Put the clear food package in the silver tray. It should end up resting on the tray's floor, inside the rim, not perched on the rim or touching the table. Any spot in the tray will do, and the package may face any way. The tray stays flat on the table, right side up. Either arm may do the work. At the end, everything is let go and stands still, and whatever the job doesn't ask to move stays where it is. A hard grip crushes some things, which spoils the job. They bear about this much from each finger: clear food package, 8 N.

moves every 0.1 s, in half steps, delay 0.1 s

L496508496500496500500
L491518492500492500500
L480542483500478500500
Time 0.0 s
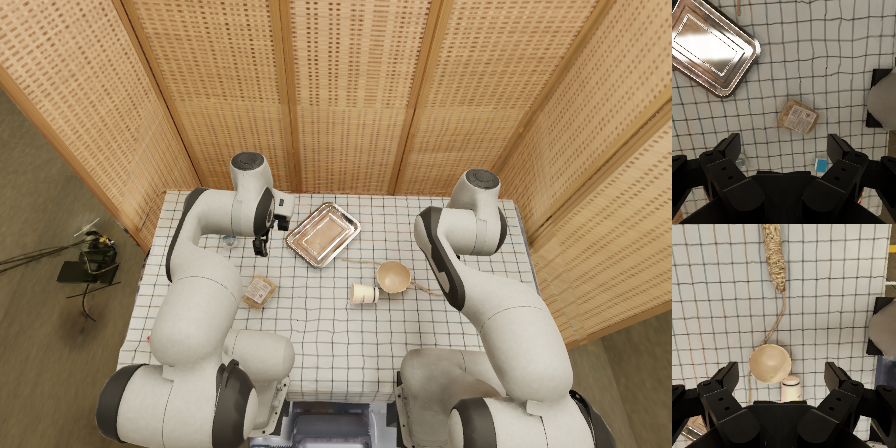C560 R580744369501600498495498400085e571656253 L457745378500600496490496401085e447656264

L470564474501464501500
L461580468501452501500
L461584466504446501500
L465580464504444501500
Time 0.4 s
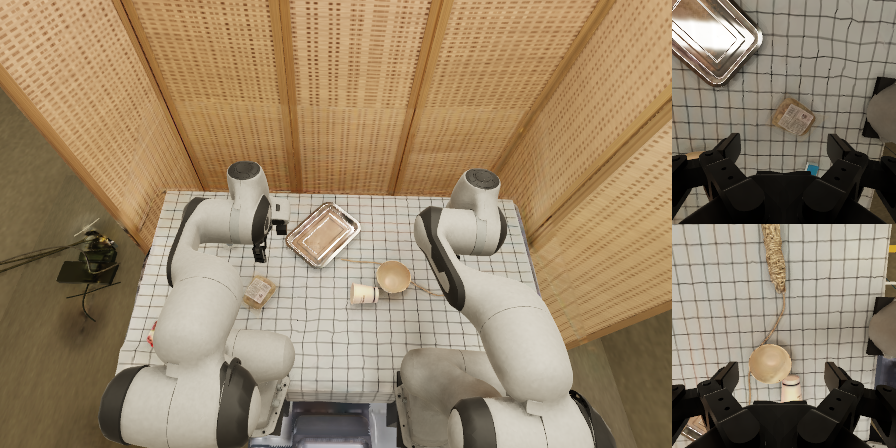C560 R580744369501600498495498400085e571656253 L454753376500600495506495400085e448656264

L471576467504442501500
L475572468504442501500
L478570471506442503500
L480570472506442503500
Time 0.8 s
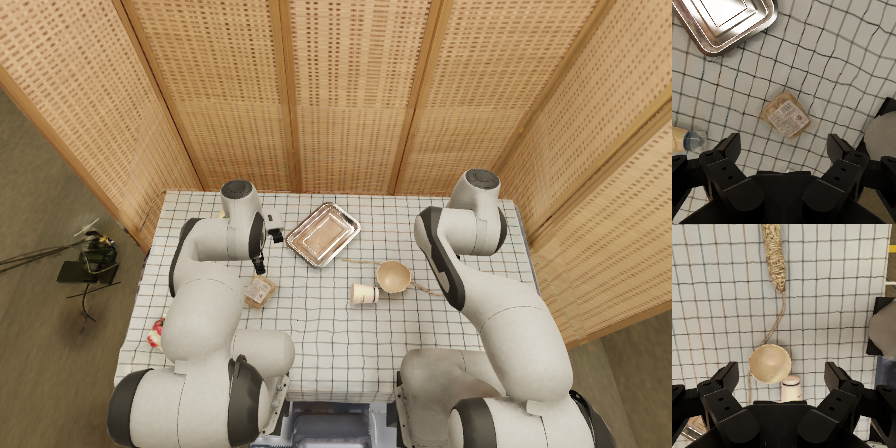C560 R580744369501600498495498400085e571656253 L449764372500600496534496406085e451656264

L480570475504442501500
L481574476504442501500
L481578479503442500500
L484584482501442501500
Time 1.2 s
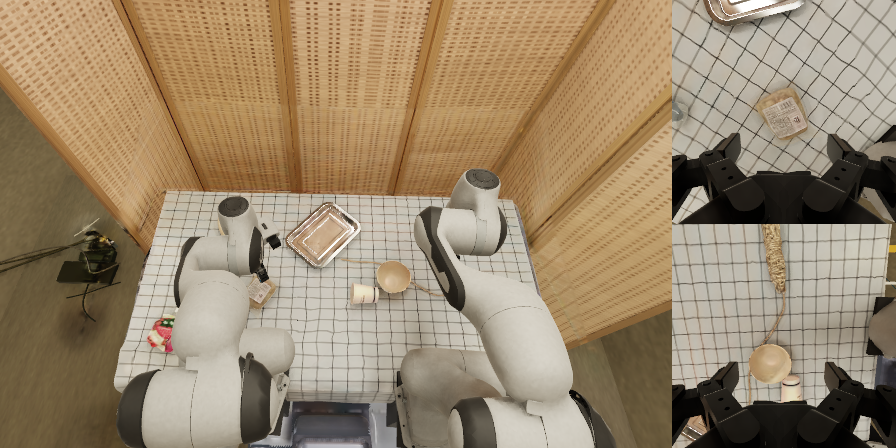C560 R580744369501600498495498400085e571656253 L446773369500600499558499419085e455656265

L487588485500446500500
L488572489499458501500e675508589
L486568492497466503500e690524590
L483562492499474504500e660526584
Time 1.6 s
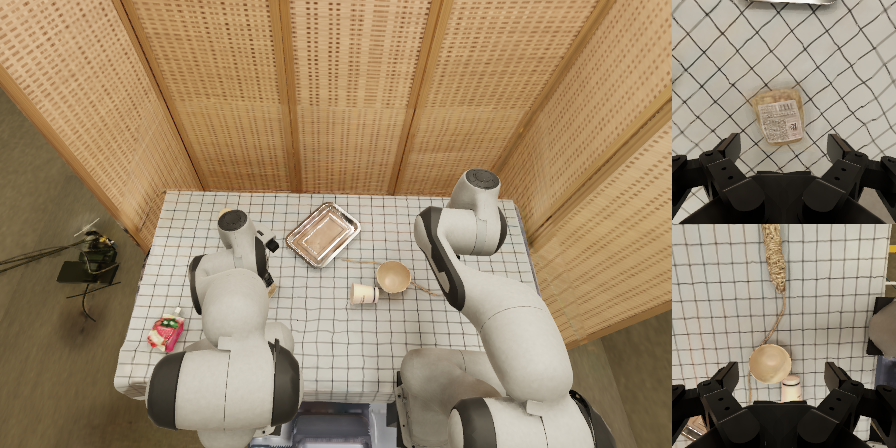C560 R580744369501600498495498400085e571656253 L445782367502600500577499436085e466655271

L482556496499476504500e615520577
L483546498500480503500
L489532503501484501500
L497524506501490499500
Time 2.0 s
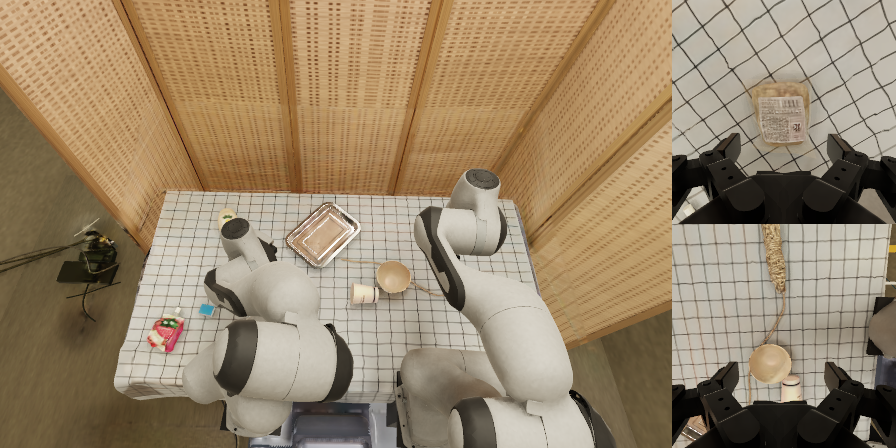C560 R580744369501600498495498400085e571656253 L443790366499600499584500446085e484658280

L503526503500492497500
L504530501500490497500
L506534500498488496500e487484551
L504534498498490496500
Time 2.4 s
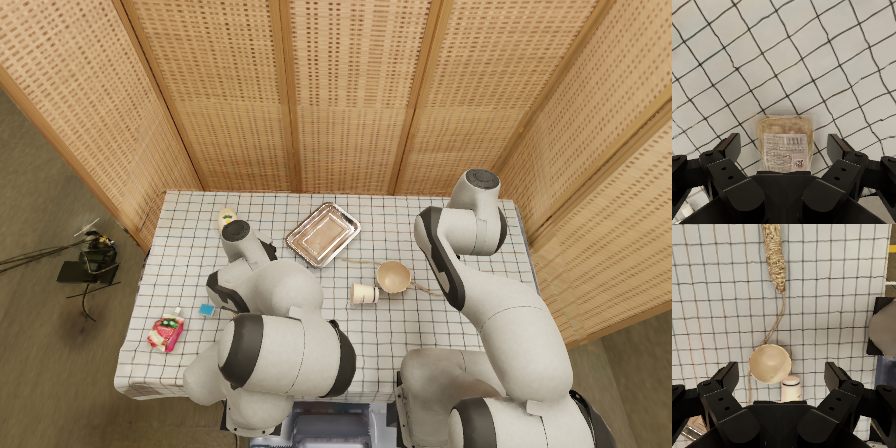C560 R580744369501600498495498400085e571656253 L442792366498600501586502448085e485658282

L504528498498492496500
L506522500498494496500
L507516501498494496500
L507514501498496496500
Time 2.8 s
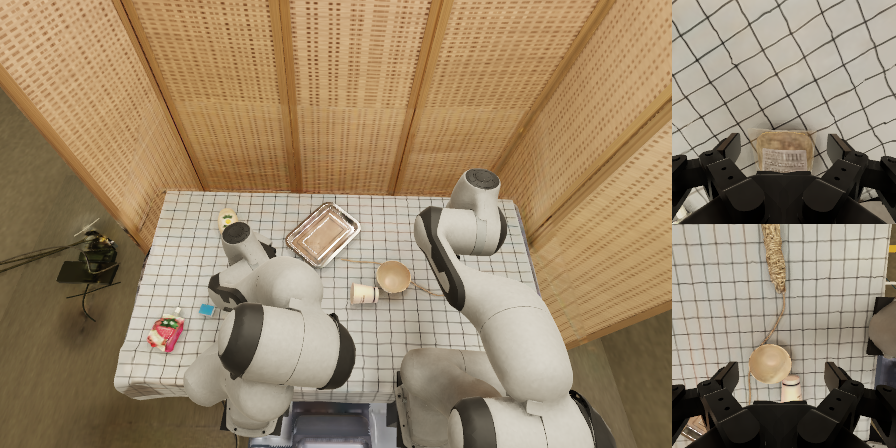C560 R580744369501600498495498400085e571656253 L442794366498600500587502450085e485657285

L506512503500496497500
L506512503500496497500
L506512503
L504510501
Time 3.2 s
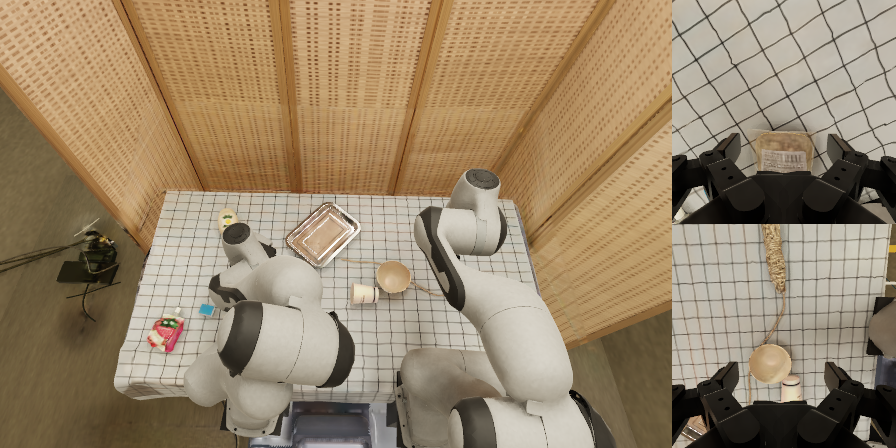C560 R580744369501600498495498400085e571656253 L442794366498600500587502451085e484657286

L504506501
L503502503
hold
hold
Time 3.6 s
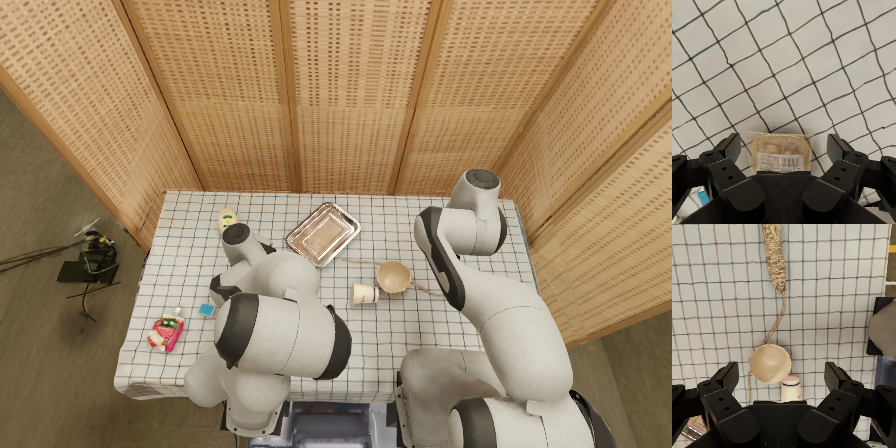C560 R580744369501600498495498400085e571656253 L443796366500600500588500452085e483656289

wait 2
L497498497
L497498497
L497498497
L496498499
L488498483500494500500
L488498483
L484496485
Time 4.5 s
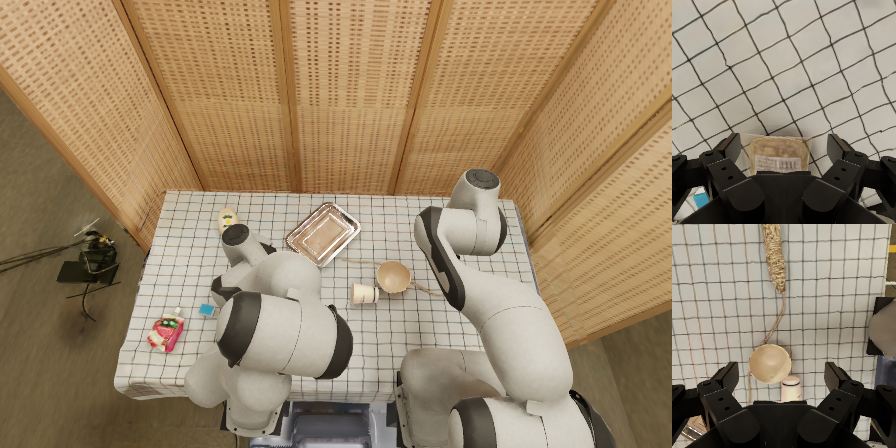C560 R580744369501600498495498400085e571656253 L444797366502600500589499454085e484657289

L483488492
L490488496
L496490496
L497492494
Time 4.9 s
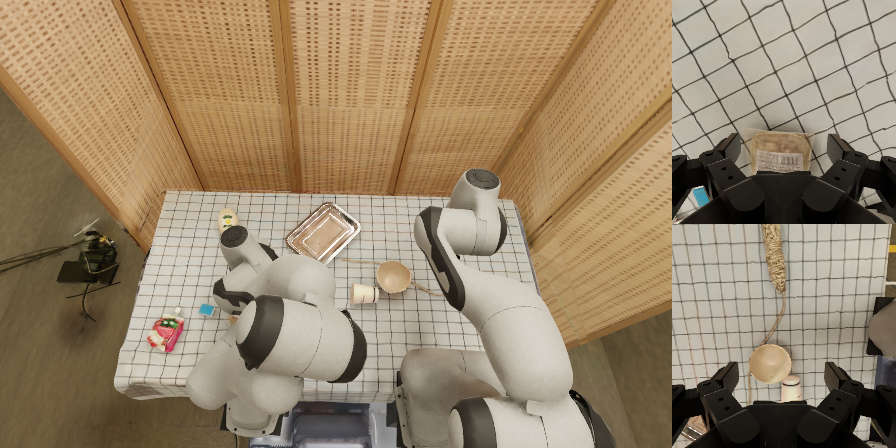C560 R580744369501600498495498400085e571656253 L442796365500600500589500455085e490660289

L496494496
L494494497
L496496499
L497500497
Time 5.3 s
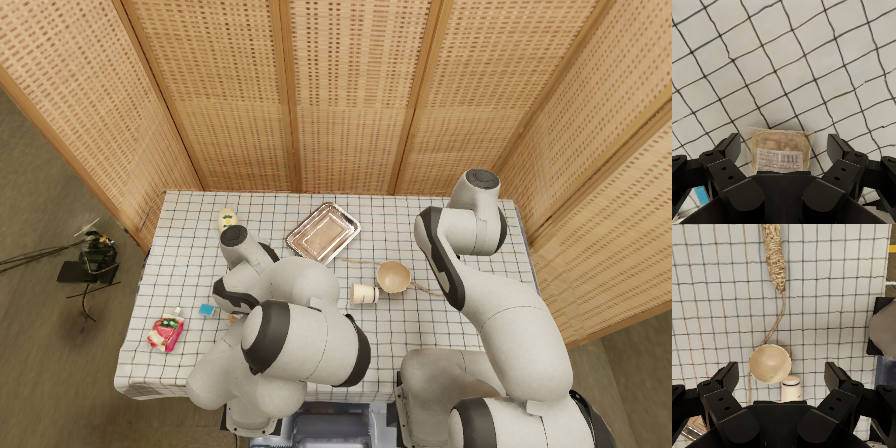C560 R580744369501600498495498400085e571656253 L442796365500600500589500455085e492661287

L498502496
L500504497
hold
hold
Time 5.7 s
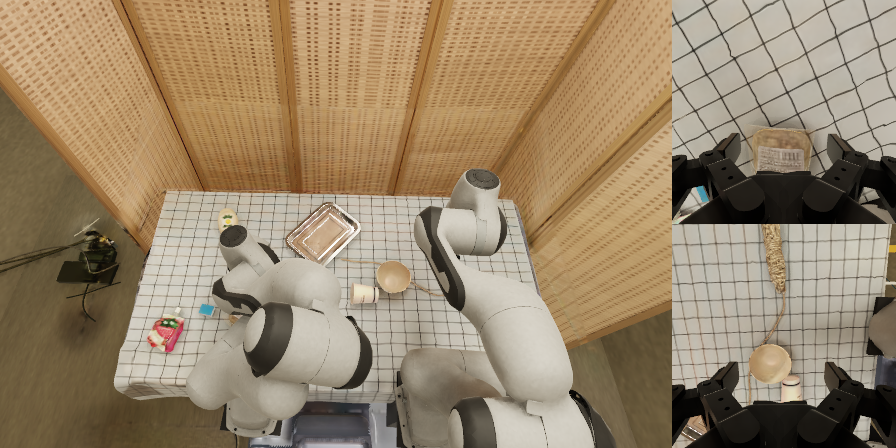C560 R580744369501600498495498400085e571656253 L442795364500600500589500455085e493662287

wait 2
L500502497496502502500
L497504494494502503500
L490506485483504509500
L484508476472504515500
L478508474464504521500
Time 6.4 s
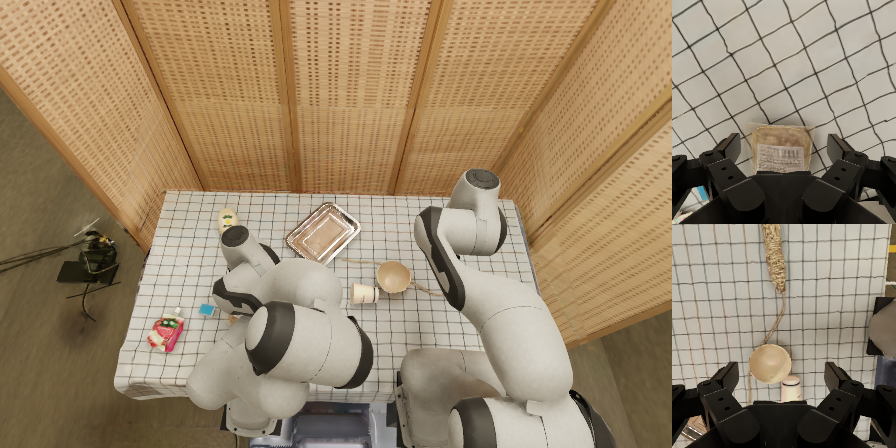C560 R580744369501600498495498400085e571656253 L441796363498600496588500453085e494662288

L481504479464502521500e538522547
L486500489472502518500e535522539
L486496492476502516500
L483494492478502517500
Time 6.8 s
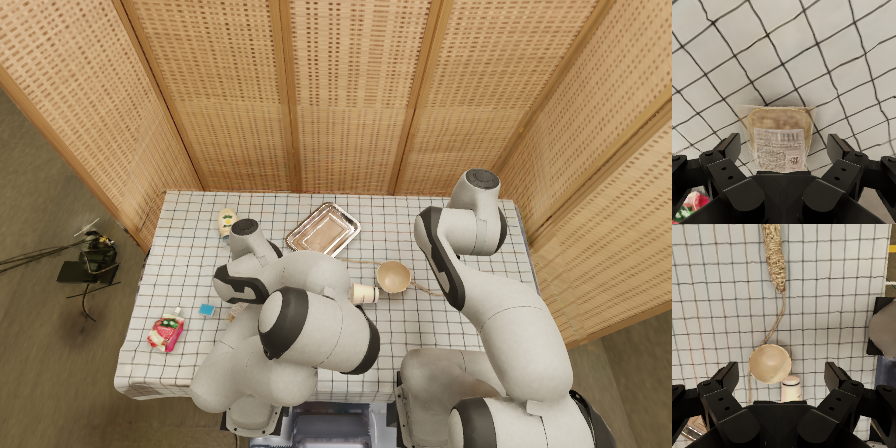C560 R580744369501600498495498400085e571656253 L439799358490598480587498450085e498664294

L483494492478500517500
L483494495481500517500
L484492496483500515500
L486492498486500514500
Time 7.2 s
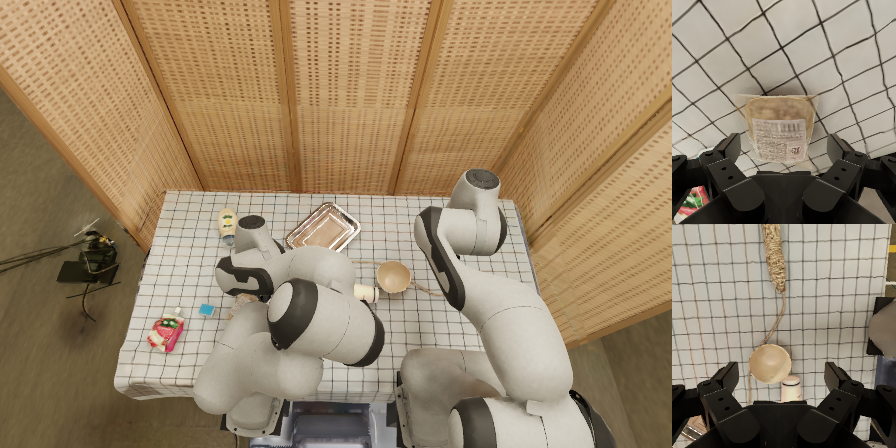C560 R580744369501600498495498400085e571656253 L438800356485595471586498449085e500666297

L487490502490500510500e521518509
L490490504493500510500e518516504
L490488507496500510500
L490488510497500509500
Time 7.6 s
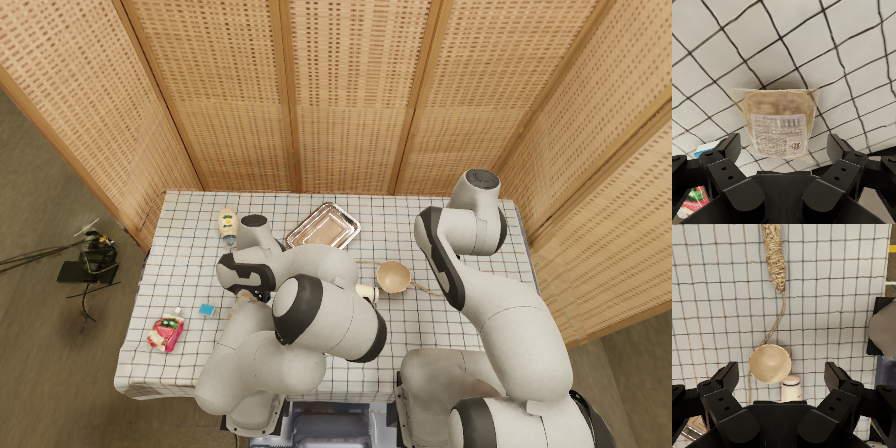C560 R580744369501600498495498400085e571656253 L437800354483593467586498449085e502667299

L493488510499500507500
L495488511499500507500
L495490509497500506500
L496492507
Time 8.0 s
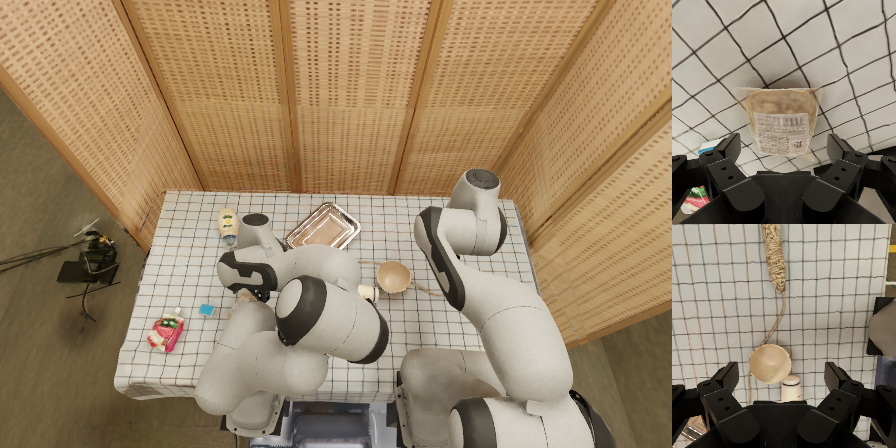C560 R580744369501600498495498400085e571656253 L436799355481592467586499448085e503668299

L497496503
hold
hold
hold
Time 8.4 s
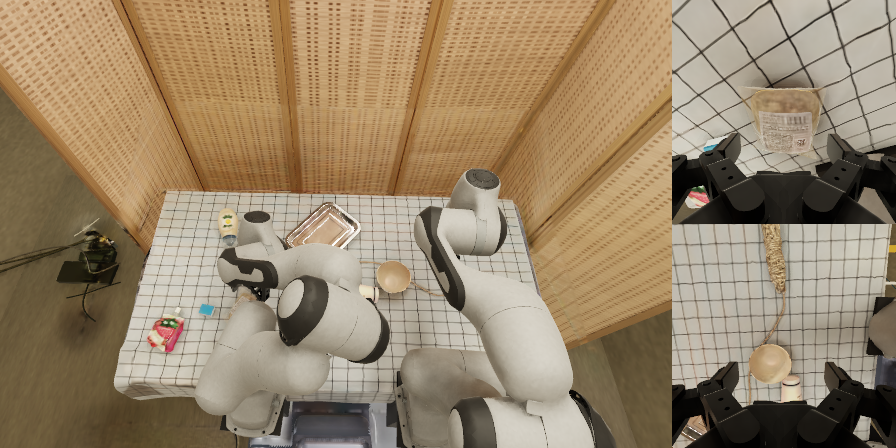C560 R580744369501600498495498400085e571656253 L436798356480592466586500449085e503669300

hold
L500508497
L498514493500498500500
L495532487501496499500
L494548483503494500500
L493558482504494498500
L500562483506494494500
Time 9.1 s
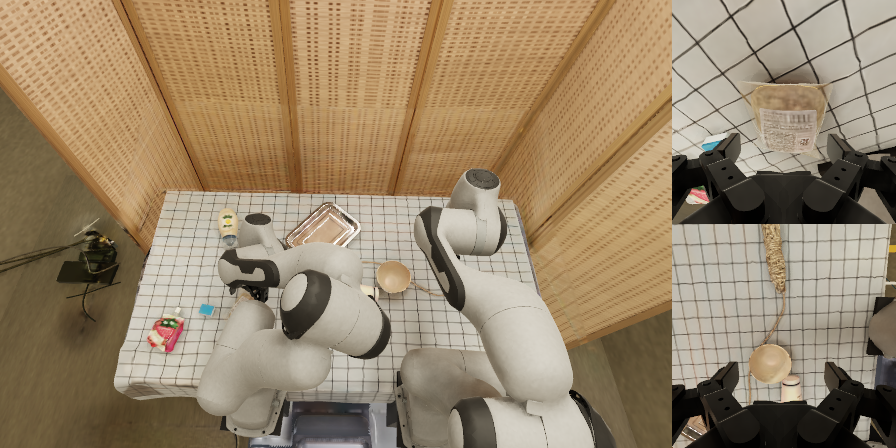C560 R580744369501600498495498400085e571656253 L433801354477590464586502449085e504670303

L507558484507496490500e470482557
L517544491507496487500e470482540
L517538494507498487500
L517532497508500488500
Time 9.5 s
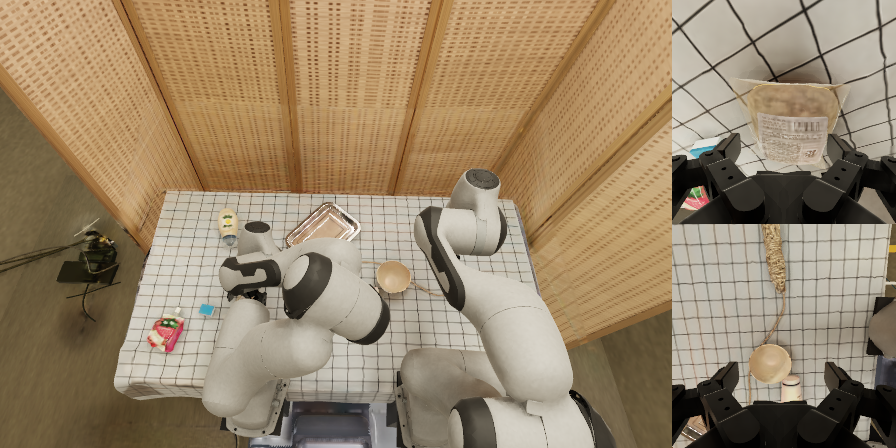C560 R580744369501600498495498400085e571656253 L431807351476589462587503452085e504671310

L516530498508502488500
L516530498510502487500
L516524501510502487500
L514524500510500487500e481486520
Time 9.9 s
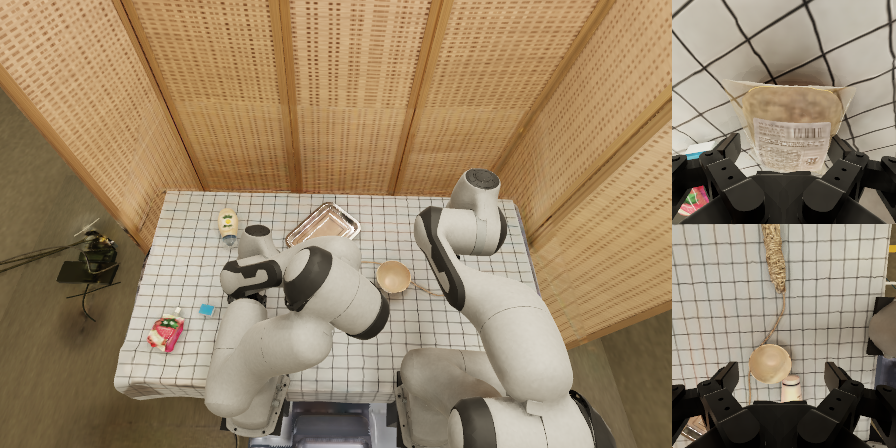C560 R580744369501600498495498400085e571656253 L431810350476589462587503451085e504671313

L516520501508500488500e481488515
L514516502510502490500
L511512505508502491500
L512508508508502491500
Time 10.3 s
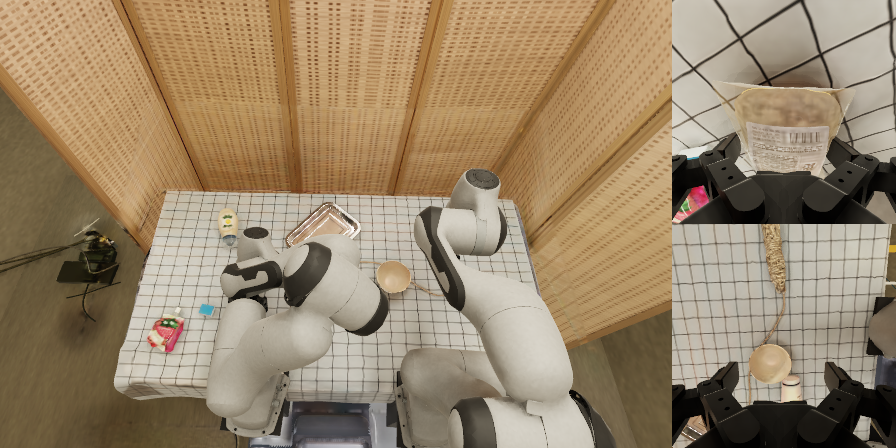C560 R580744369501600498495498400085e571656253 L431812349478590462588501452085e504672315

L512508508510502493500
L512508508510502493500
L510508507507502493500
L510506501506500494500
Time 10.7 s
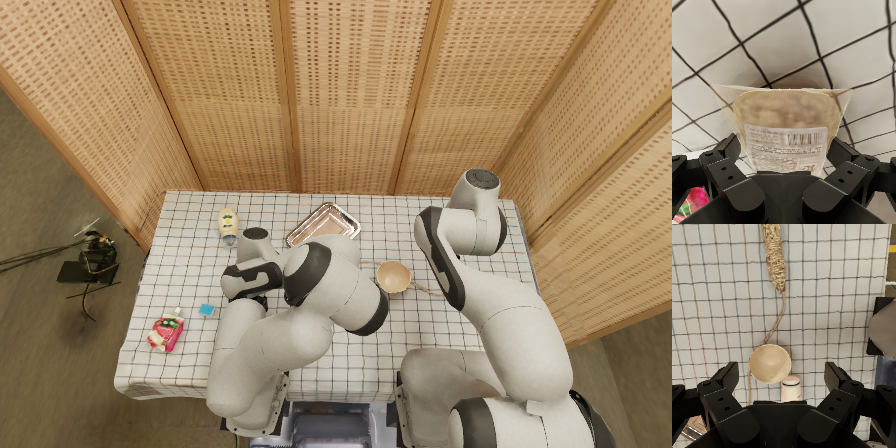C560 R580744369501600498495498400085e571656253 L432812350478591464587501451085e504671315

L508504500503500494500
L507502498
L504500496
L501500496
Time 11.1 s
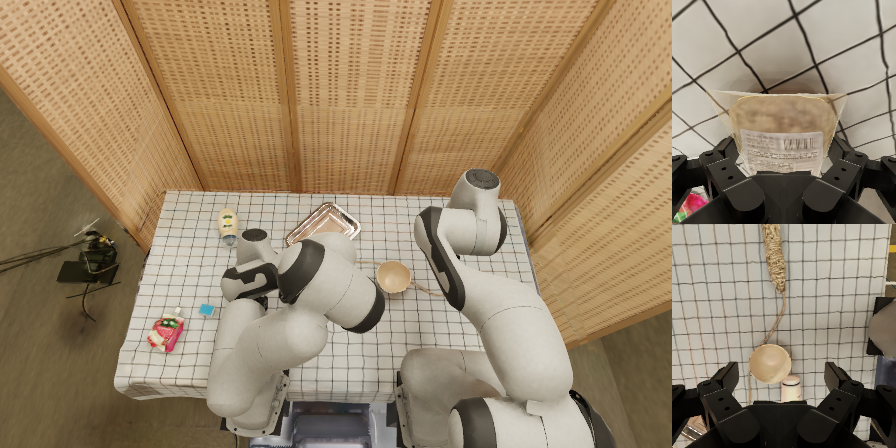C560 R580744369501600498495498400085e571656253 L433813350480592466587500451085e502670315

L497498497
L496498499
L496498499
L496498499
L496498499
L497498500
L497498500
L497498500
L497498500499500501490
L497498500499500501490
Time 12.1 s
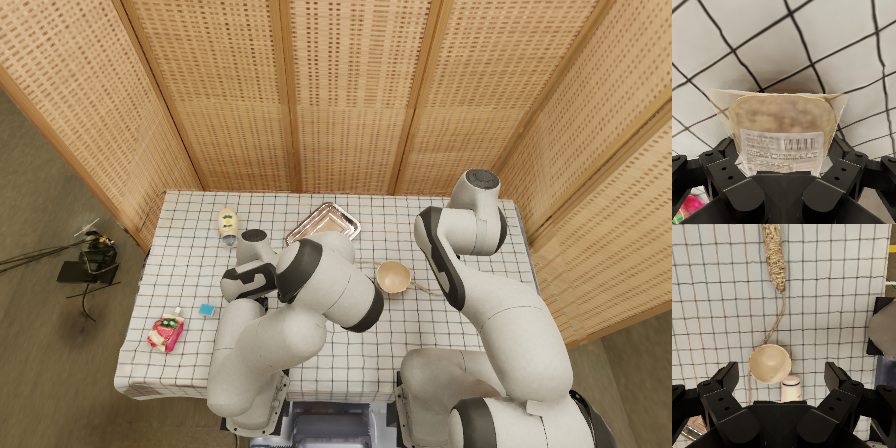C560 R580744369501600498495498400085e571656253 L433813350481592466587500451084e501669315

L497498500499500501491
hold
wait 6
L499490504
L502482507
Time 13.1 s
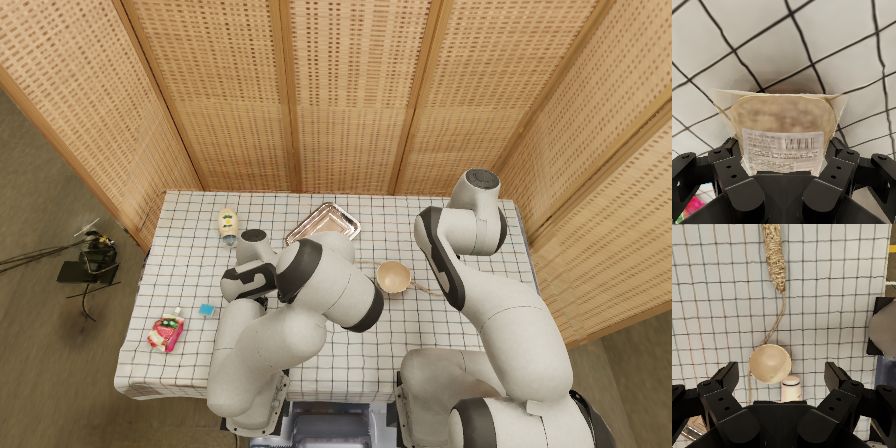C560 R580744369501600498495498400085e571656253 L433813350481592466587499451075e501669315

L506464520
L511450529
L517432541
L521420548504500507500e537522409
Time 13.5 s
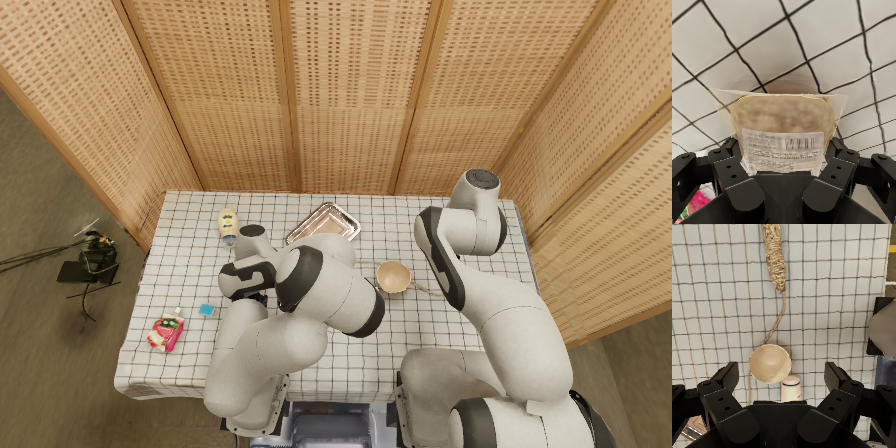C560 R580744369501600498495498400085e571656253 L434809351483592464587497451075e502669311

L518428542504498507500e538526420
L511442535504500507500
L502464521503498508500
L497480511503498508500
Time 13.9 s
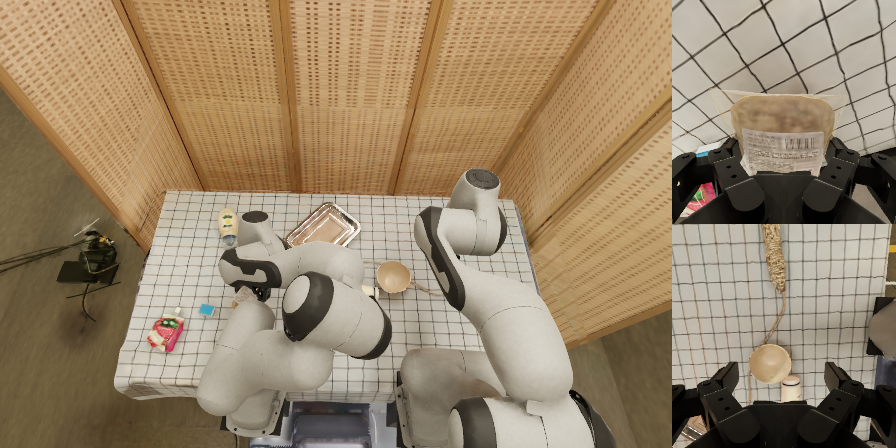C560 R580744369501600498495498400085e571656253 L438799356483592465587497450075e505670301

L497490506502498507500
L499494504
L502496504
L502496504
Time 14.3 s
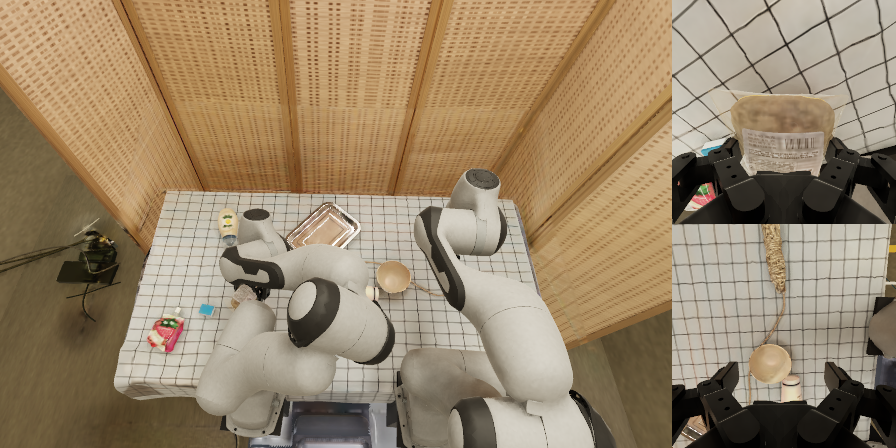C560 R580744369501600498495498400085e571656253 L437798357482592465587498450075e507672299

L502496504
L502498504
hold
hold
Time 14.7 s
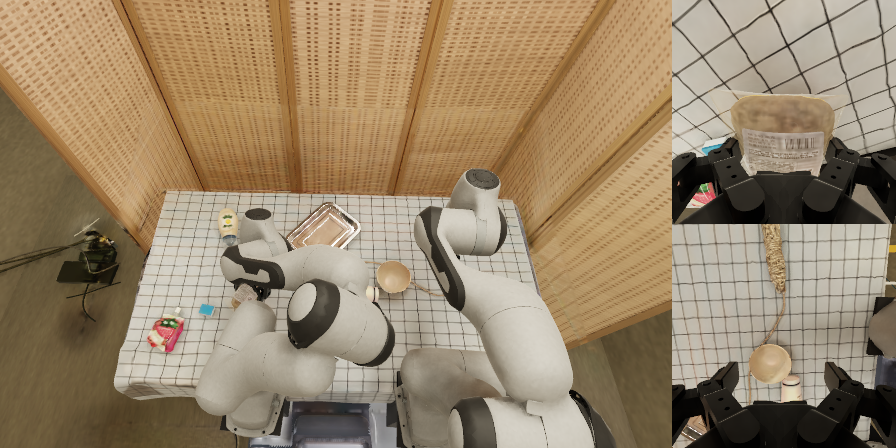C560 R580744369501600498495498400085e571656253 L437798357481592466587500451075e507672299

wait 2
L506496511
L516494521
L536488543
L552486558499502499500
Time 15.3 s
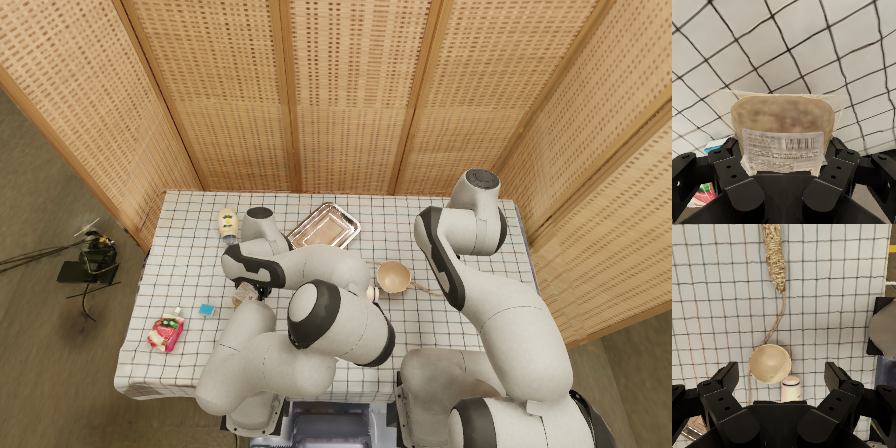C560 R580744369501600498495498400085e571656253 L438797359480592466587501451075e507672298

L557486562
L560488568499504499500
L560492568
L560494571497504500500
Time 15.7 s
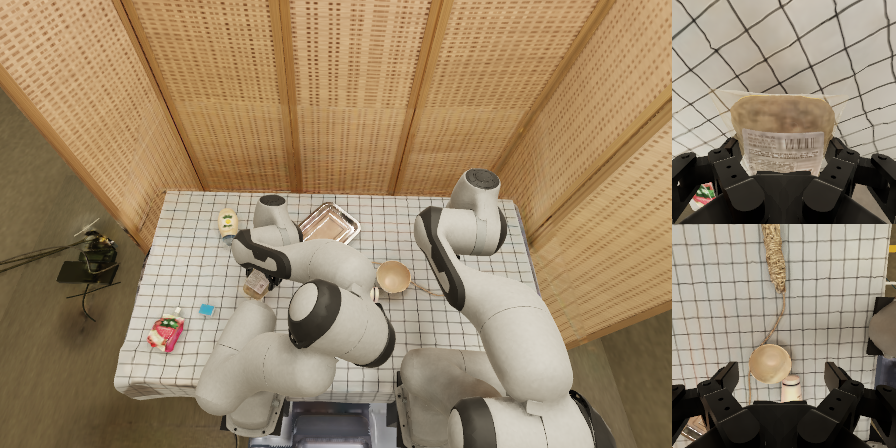C560 R580744369501600498495498400085e571656253 L447794368480592467586501449075e507672299

L544500553
L544502556
L547502558496502499500
L554502568496504499500
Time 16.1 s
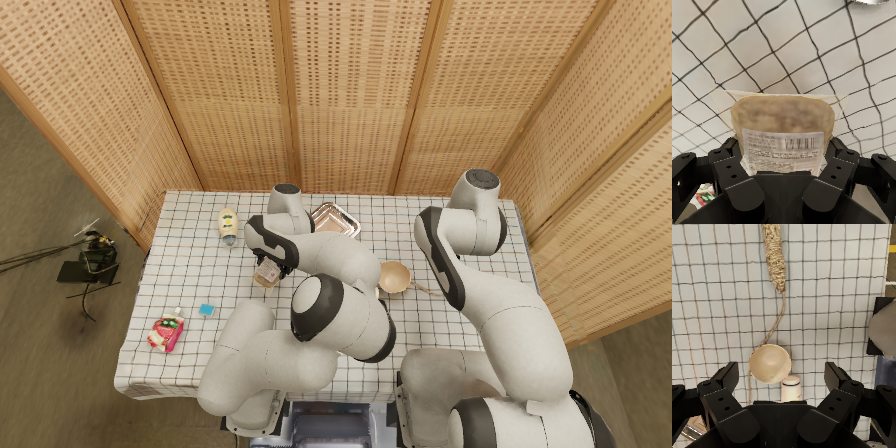C560 R580744369501600498495498400085e571656253 L455793377479592468585501448075e508673302

L544502556
L547504558
L548506563499504499500
L557506571
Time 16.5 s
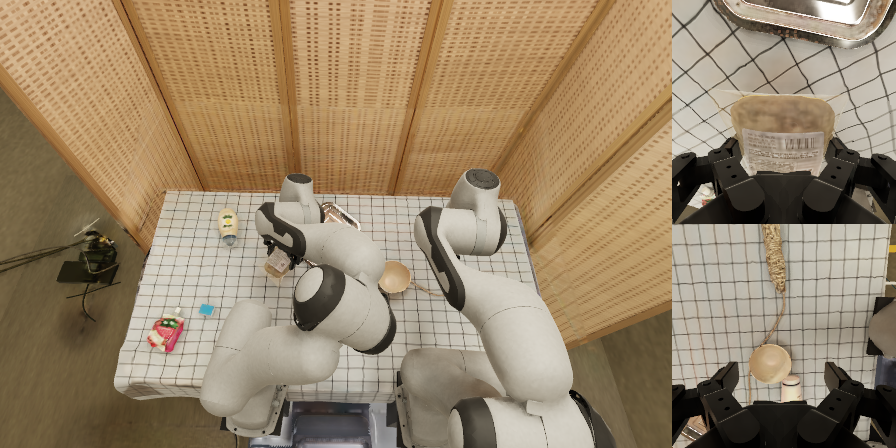C560 R580744369501600498495498400085e571656253 L462792385478592468584501446075e509675306

L544506558
L547506561497504500500
L548508565
L557510574499504499500
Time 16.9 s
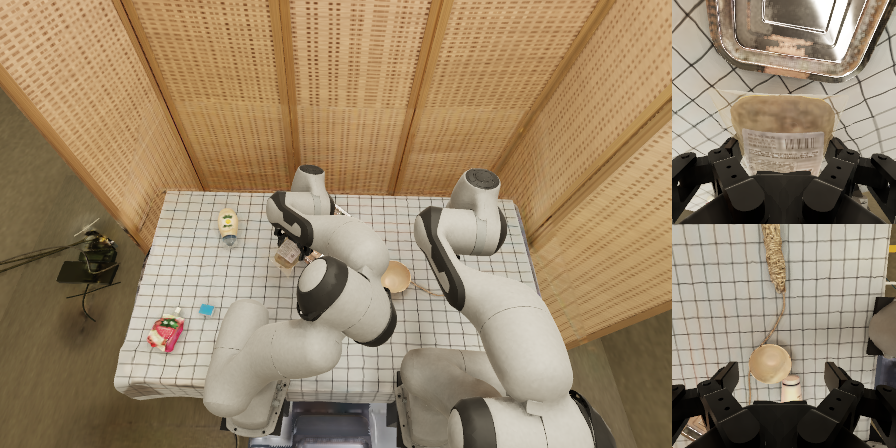C560 R580744369501600498495498400085e571656253 L470792393477592468583501444075e510677311

L544510561
L547514564
L551518568499502499500
L560522576497504497500
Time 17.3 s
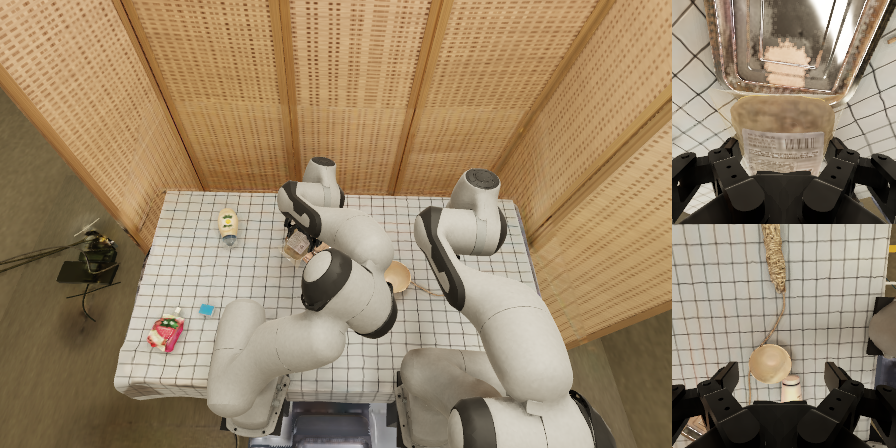C560 R580744369501600498495498400085e571656253 L478793402476592468582502443075e512681317

L547520564
L547534564
L545544563
L550552564
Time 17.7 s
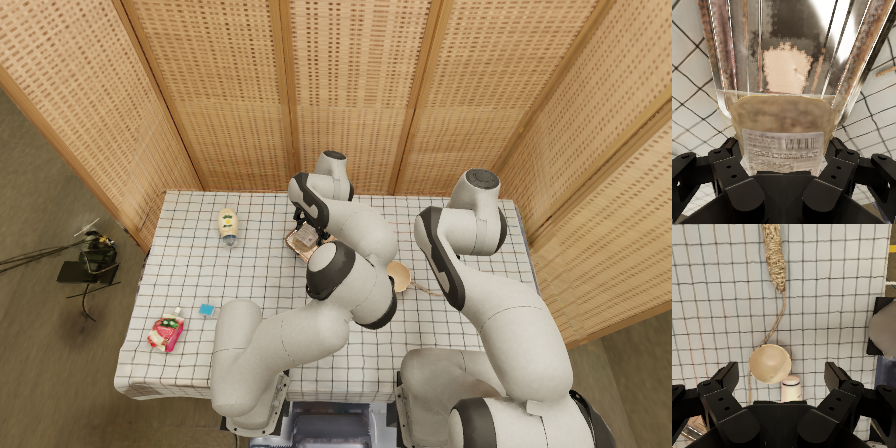C560 R580744369501600498495498400085e571656253 L483795409474591468581502441075e513685322

L547548555501500493500
L538550544501498493500
L528548532501498493500
L523546525503496491500
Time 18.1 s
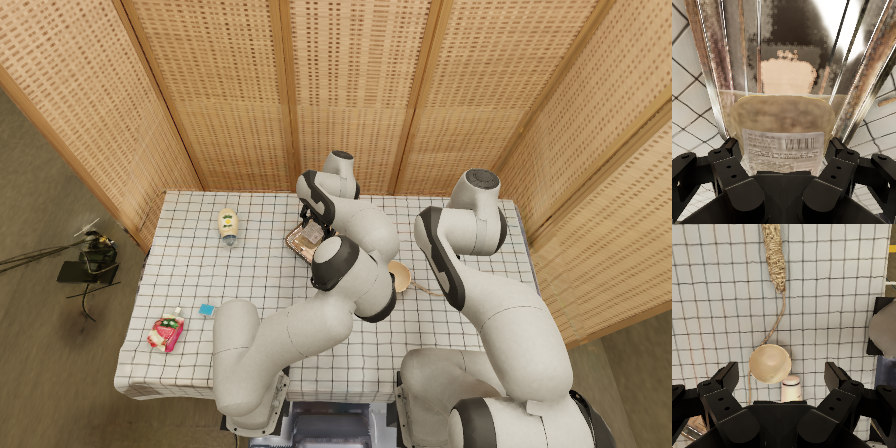C560 R580744369501600498495498400085e571656253 L487802415473591468580503440075e514691328

L522542524501496490500
L522536524503496489500
L520530525504498490500
L520526522505498489500e502518516
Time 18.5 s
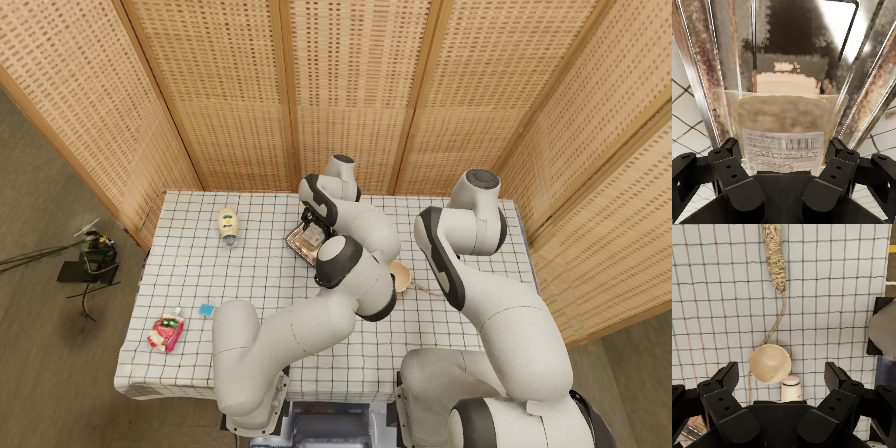C560 R580744369501600498495498400085e571656253 L488807415472590466580503440075e516695330

L520526522505498489500
L520528522505498489500
L517526522504500490500
L517522522504500490500
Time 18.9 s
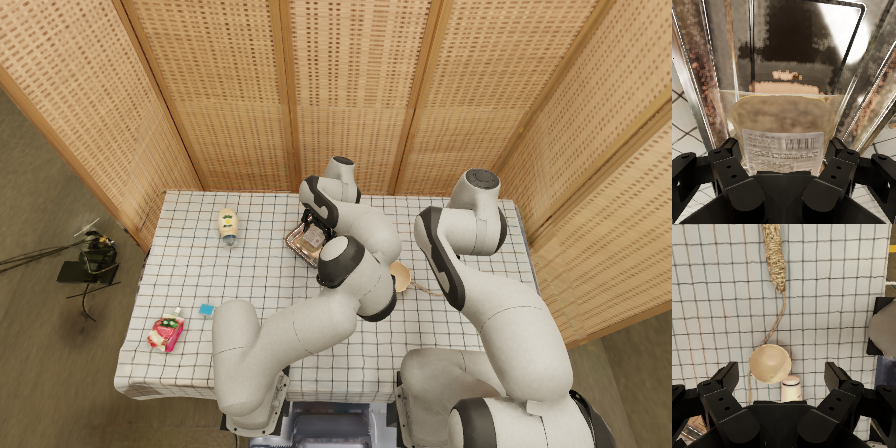C560 R580744369501600498495498400085e571656253 L488810415472590466581503441075e517697331

L519516524505500489500
L519512524505500489500
L519510524504500487500
L519508524505500486500
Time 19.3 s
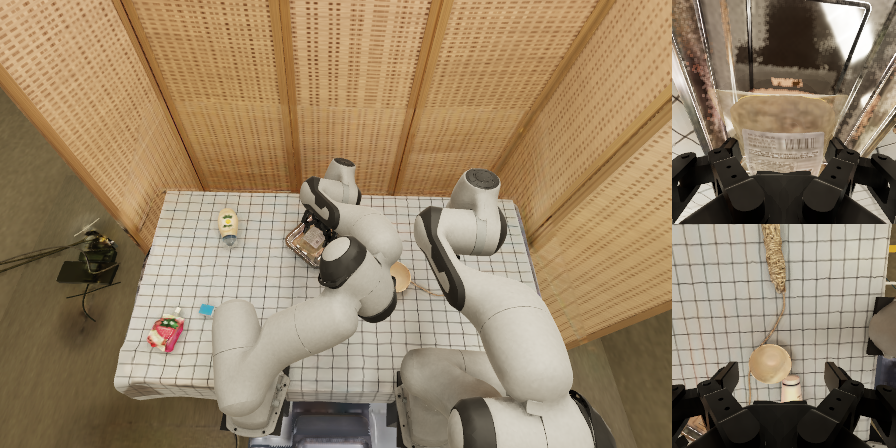C560 R580744369501600498495498400085e571656253 L488811415471590466580503441075e517698331

L517508522504500487500
L515508519504500490500
L510504512503502491500
L506502506
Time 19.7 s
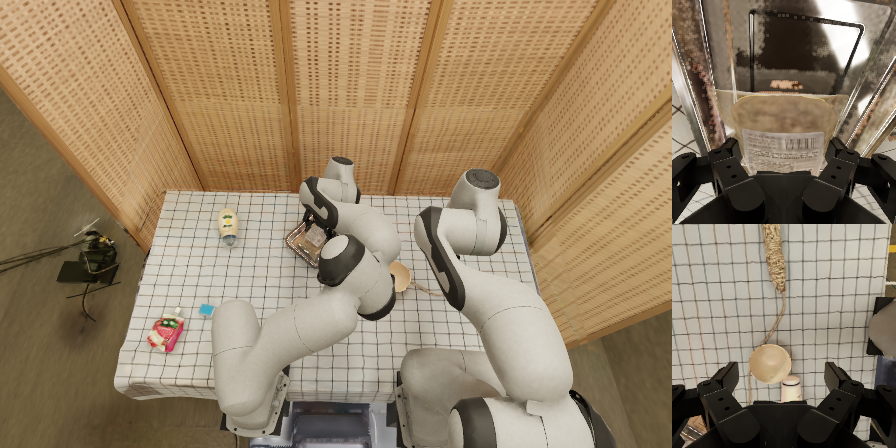C560 R580744369501600498495498400085e571656253 L490812418475591467581501441075e517698332

hold
L503498497
L501498496
L501498496
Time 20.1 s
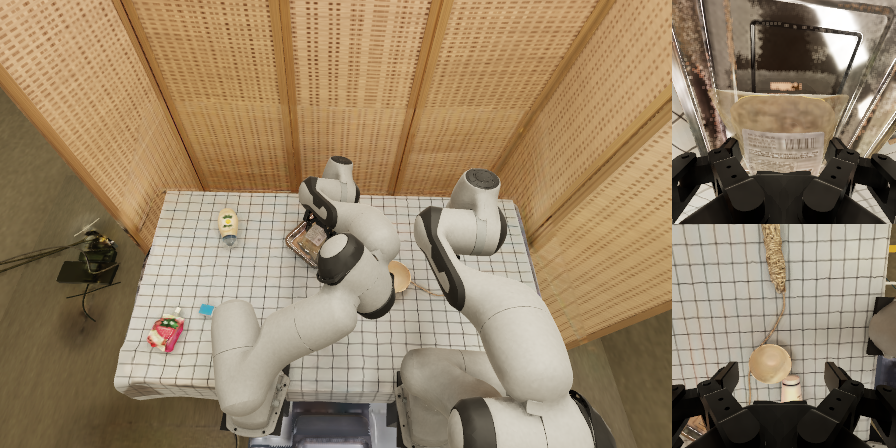C560 R580744369501600498495498400085e571656253 L490812419476592468580500440075e516698333

L501498496
L501498496
L501498496
L501498496
L501498496
L501496496
L501496496500498500510
L501496496500498500510
L501498496500498500509
L501498496
hold
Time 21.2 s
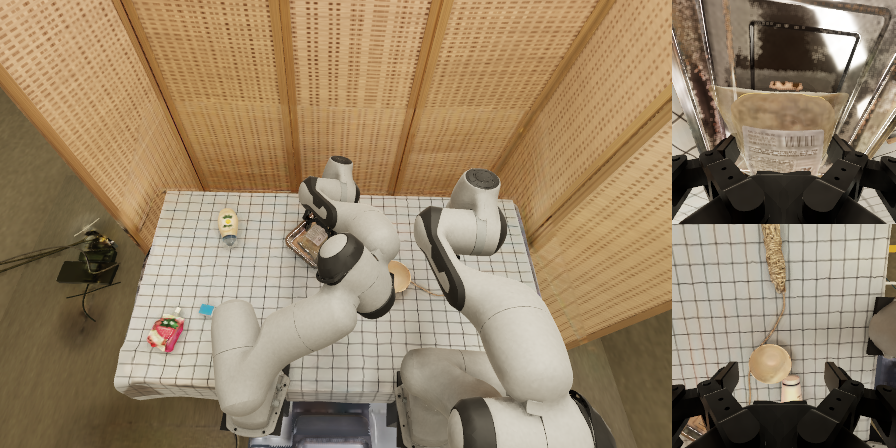C560 R580744369501600498495498400085e571656253 L490812418477592468580500441085e516698333

hold
hold
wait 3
L499490501
L499480501
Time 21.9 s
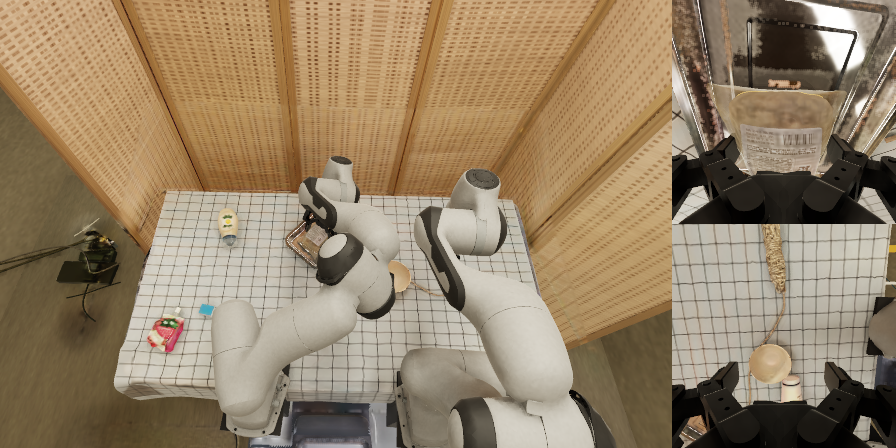C560 R580744369501600498495498400085e571656253 L490812418477592468581499441085e516698332

L499460501
L497442500
L496414499
L494394494
